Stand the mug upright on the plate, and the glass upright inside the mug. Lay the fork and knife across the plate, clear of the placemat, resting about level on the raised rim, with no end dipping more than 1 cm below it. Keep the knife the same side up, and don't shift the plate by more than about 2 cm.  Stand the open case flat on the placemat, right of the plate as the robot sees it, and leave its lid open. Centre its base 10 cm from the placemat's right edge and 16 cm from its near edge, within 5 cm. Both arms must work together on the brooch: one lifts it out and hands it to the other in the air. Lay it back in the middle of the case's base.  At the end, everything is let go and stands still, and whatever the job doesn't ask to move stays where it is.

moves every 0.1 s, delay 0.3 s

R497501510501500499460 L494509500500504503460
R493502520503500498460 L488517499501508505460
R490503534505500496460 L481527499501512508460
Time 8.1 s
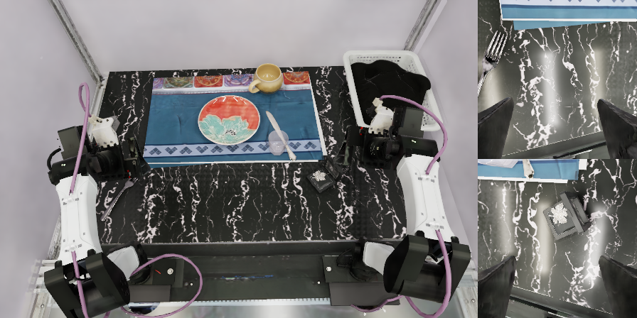C560 R574700368467576555594534509084 L425701364527573563595469495084

R486500546509500494484 L477530500503514509483
R487497552511501493489 L477528504506517510488
R488493558514502493500 L478525506508519510500
R489488562516503493500 L479524507509520511500
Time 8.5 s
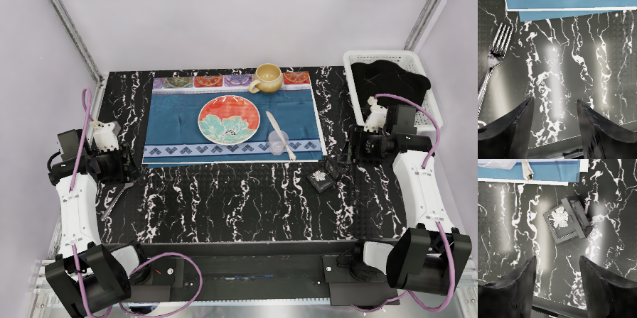C560 R571703372467578554594533509038 L421707362527576559596472492037

R489484566518502493500 L479524508509520511500
R491480557517502494500 L484517508508517509500
R490479557517502495500 L484517508508516508500
R489480557517502494500 L483517507508516508500
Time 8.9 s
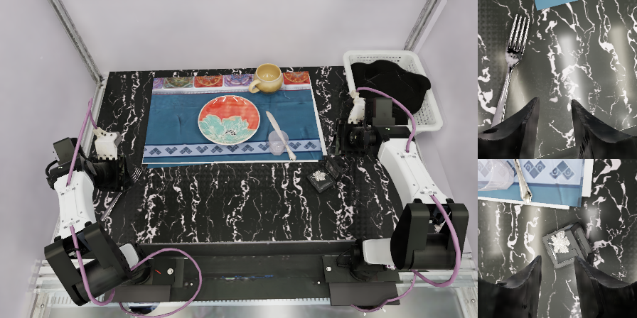C560 R567708383472579555596527511031 L415717361528579555596480479030

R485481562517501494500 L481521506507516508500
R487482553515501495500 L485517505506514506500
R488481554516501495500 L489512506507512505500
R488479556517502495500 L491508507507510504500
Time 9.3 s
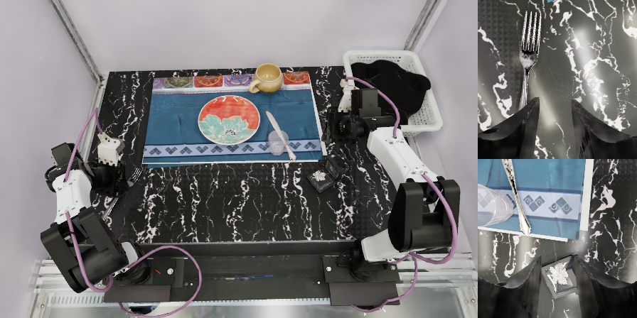C560 R563709395476576561597521512031 L409724361529580552593488466030

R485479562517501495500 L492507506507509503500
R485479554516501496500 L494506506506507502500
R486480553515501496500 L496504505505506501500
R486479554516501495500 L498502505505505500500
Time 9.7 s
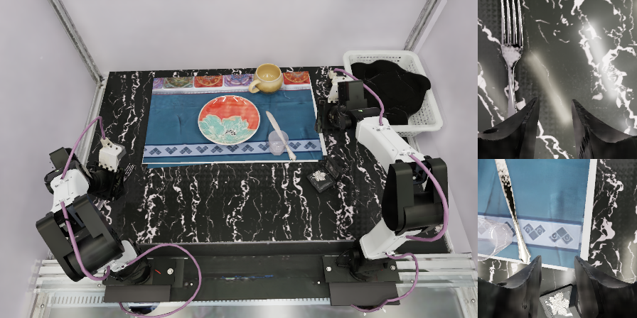C560 R560710404480573565598515513031 L406729361529581551591493458030

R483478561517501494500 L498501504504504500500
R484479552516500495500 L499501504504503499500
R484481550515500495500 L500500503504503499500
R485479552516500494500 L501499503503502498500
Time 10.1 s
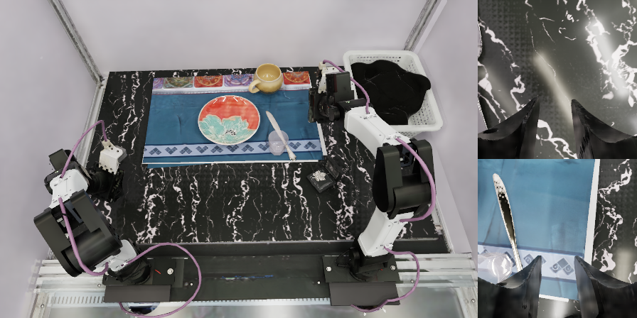C560 R556711418483570570599509514031 L404731361529581551588497453030

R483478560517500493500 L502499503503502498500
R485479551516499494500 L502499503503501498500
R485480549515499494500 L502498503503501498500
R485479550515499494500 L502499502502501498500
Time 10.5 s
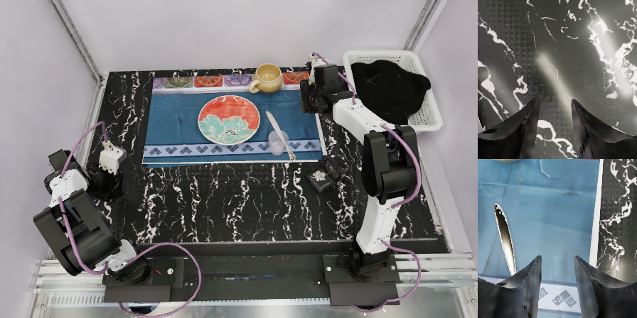C560 R552713430487566574599504514031 L403731361529581551588499452030

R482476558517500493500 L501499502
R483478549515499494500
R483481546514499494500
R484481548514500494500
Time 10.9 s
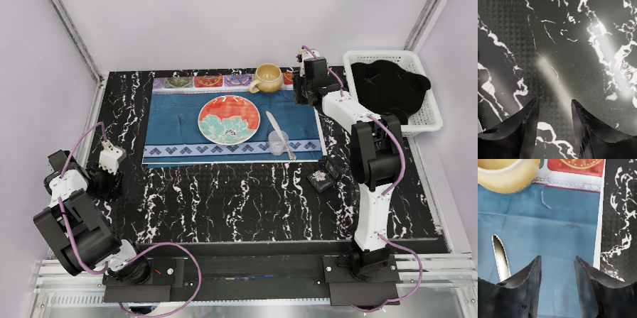C560 R548714442490561578599498515031 L404731362530580552587498451030

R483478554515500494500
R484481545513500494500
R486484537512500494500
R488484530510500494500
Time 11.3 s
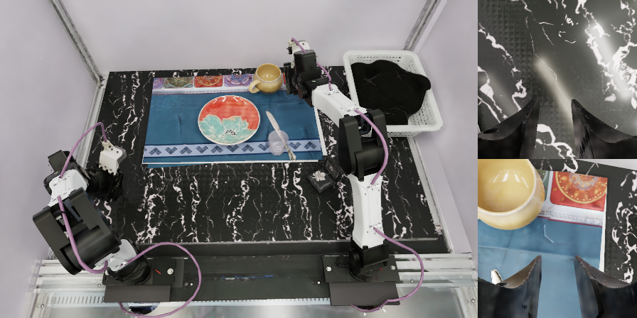C560 R544714453491557582599493515031 L404731362532579552587498451030

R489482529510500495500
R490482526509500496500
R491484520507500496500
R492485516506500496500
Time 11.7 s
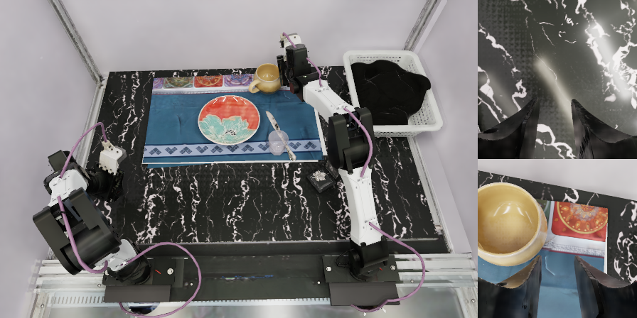C560 R540715465494550586598487514031 L404731362532579552587498451030

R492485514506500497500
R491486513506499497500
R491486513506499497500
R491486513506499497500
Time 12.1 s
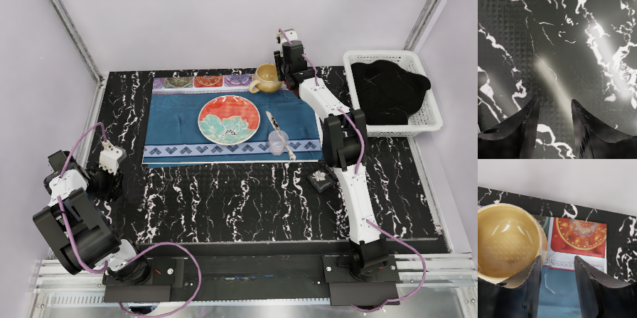C560 R539714470495547588598485514031 L404731362532579552587498451030

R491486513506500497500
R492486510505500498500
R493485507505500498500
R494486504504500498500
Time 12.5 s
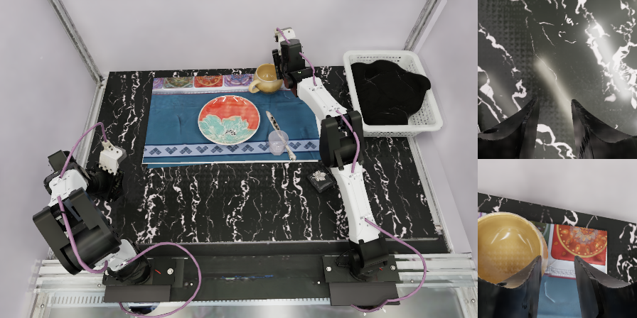C560 R538715473495546589598483514031 L404731362532579552587498451030

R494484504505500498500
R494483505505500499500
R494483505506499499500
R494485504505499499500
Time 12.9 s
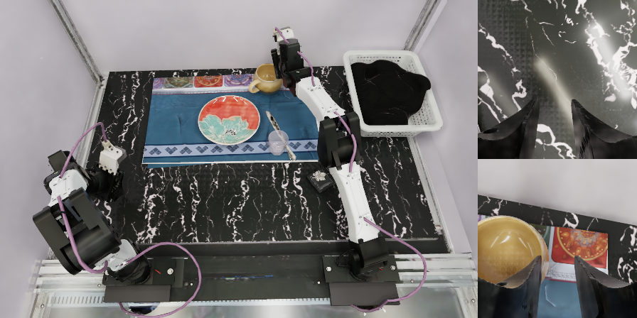C560 R538715474496546589597482514031 L404731362532579552587498451030

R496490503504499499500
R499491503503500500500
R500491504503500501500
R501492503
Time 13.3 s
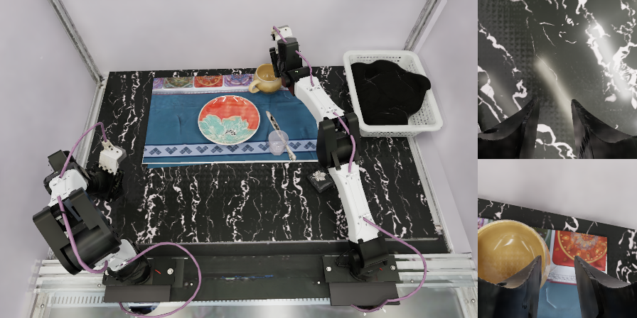C560 R536713475496545589597480514031 L404731362531579552587498451030

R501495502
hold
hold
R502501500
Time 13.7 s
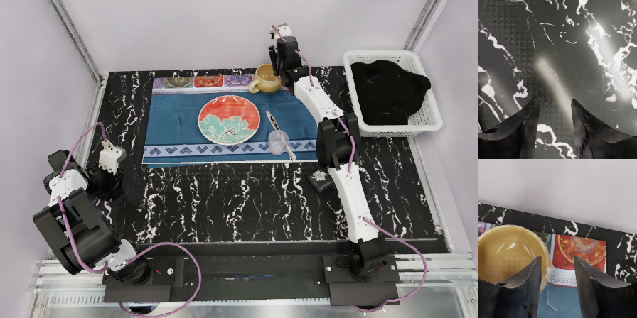C560 R536712475496543590597480514031 L404731362531579552587498451030

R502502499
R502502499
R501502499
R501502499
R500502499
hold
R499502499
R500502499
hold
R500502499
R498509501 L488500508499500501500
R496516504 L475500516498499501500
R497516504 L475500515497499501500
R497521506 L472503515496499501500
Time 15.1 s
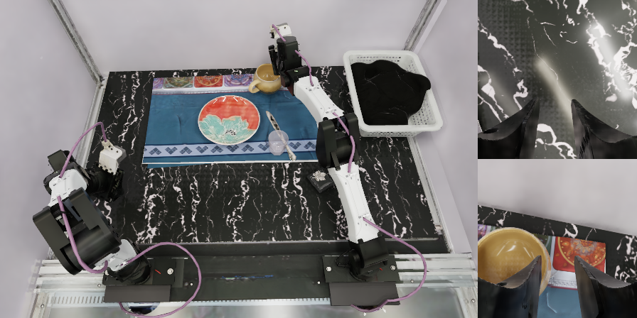C560 R536711476496542591597480514031 L404731362531579552587498451030

R497522508 L476504512495500501500
R496520509 L474504514495500501500
R496514509 L478504511495500501500
R496508509 L483504507495500501500
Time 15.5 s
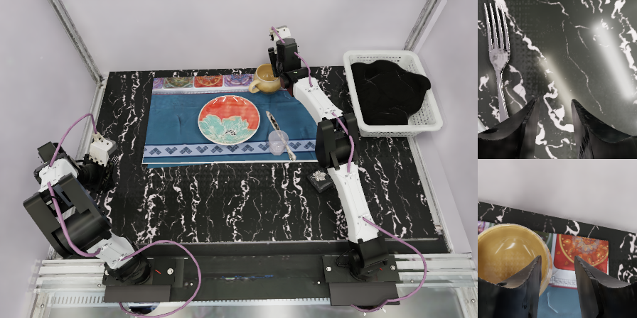C560 R536715476496543590597480514031 L395730369529581552588499453030

R495502509504500501500 L488504504495501500500
R496502508503500501500 L490505503495501500500
R496504507 L491505501496501500500
R496503507 L494505499496500499500
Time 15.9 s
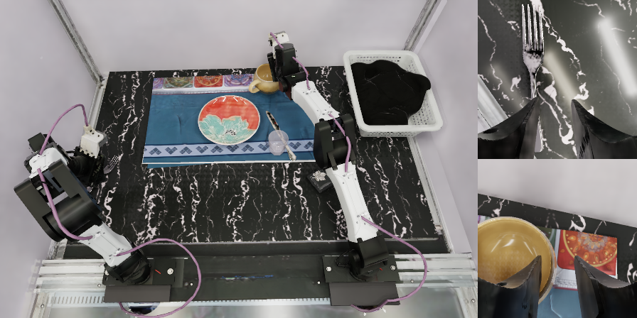C560 R535720477496544589597480514031 L387730374526582550589500454030

R496504506 L495505499496500499500
R496503505 L497504499497500499500
R497503503 L497505499497501499500
R497502503 L497505499497501499500
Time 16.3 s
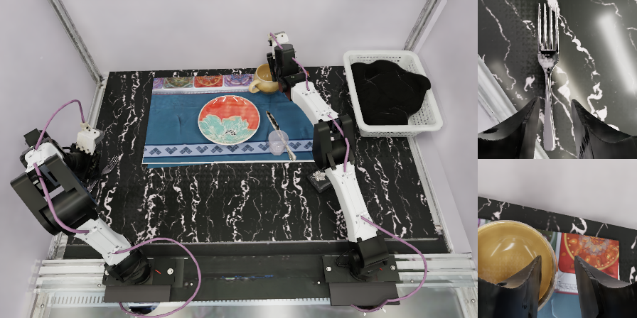C560 R535721478496544590597480514031 L383730376525584549589500454030

R497502503 L497505499497501499500
R497502503 L499504498497501499500
R497502503 L501504496
R497502503 L502504496
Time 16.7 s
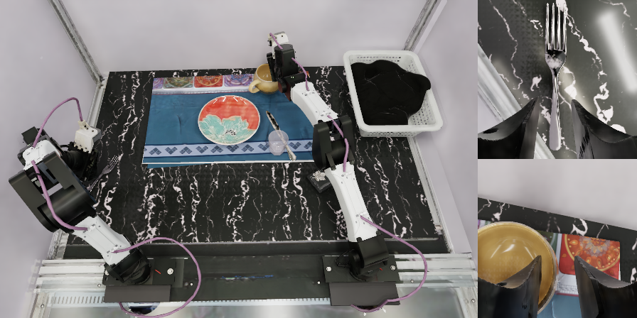C560 R535722478496543590597480514031 L381730377525584548589500455030

R497501502 L502504496
R498501501 L502505496
L502504496
L502502497
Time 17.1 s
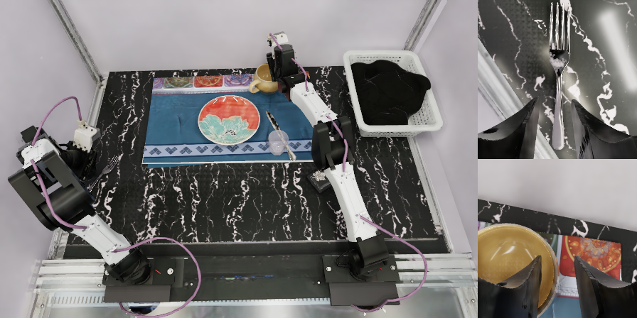C560 R535722479496543590597480514031 L380730377525585547589500455030

L501501499
hold
hold
hold
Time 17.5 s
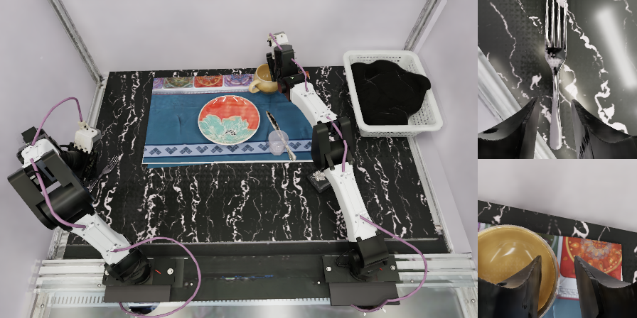C560 R535722479496542591597480514031 L381731377526585546589498454030

hold
hold
hold
R501500500500501500469
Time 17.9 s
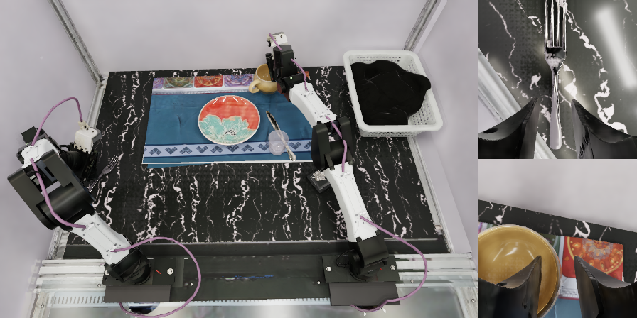C560 R534722479495542591597480514031 L381731376526585546589498454030

R501500500500501500469
R501500500500501500481
R502500500500501499493
R502500500500500499492
R502500500500500499492
